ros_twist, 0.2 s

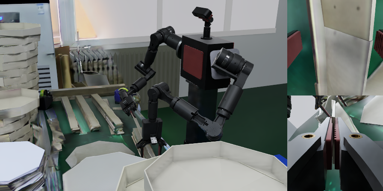R 372 -60 119, 11 99 -8, 79 -13 -60, 2. L 411 334 53, 1 -7 -100, 99 -10 1, 83. Camera 938 1678 920, -32 -88 -34, -94 34 0

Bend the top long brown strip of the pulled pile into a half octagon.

right_twist: {linear: {x: 0.001, y: 0.003, z: 0.003}, angular: {x: -0.17, y: -1.60, z: 0.14}}
right_gripper: {position: 0.000}
left_twist: {linear: {x: 0.000, y: -0.001, z: 0.025}, angular: {x: 0.00, y: -0.02, z: 0.00}}
left_gripper: {position: 0.086}
